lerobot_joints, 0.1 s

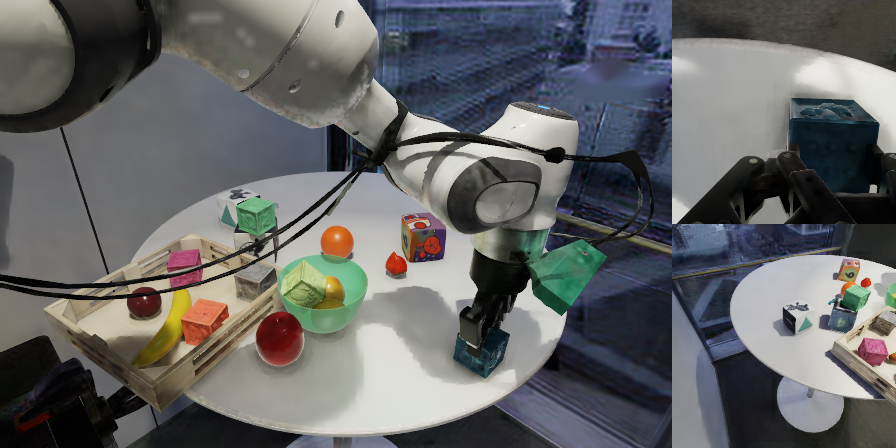R joints -31 49 7 -80 -6 128 -113, 661 -310 41, 0 0 -100, -100 -2 0, 45. Camera 185 -485 494, 61 63 -48, 72 -69 0
{"j1.pos": -30.7, "j2.pos": 49.3, "j3.pos": 7.1, "j4.pos": -79.5, "j5.pos": -6.1, "j6.pos": 128.1, "j7.pos": -113.2, "grip.pos": 52}

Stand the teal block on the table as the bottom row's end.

{"j1.pos": -30.7, "j2.pos": 49.3, "j3.pos": 7.1, "j4.pos": -79.5, "j5.pos": -6.1, "j6.pos": 128.1, "j7.pos": -113.2, "grip.pos": 14}
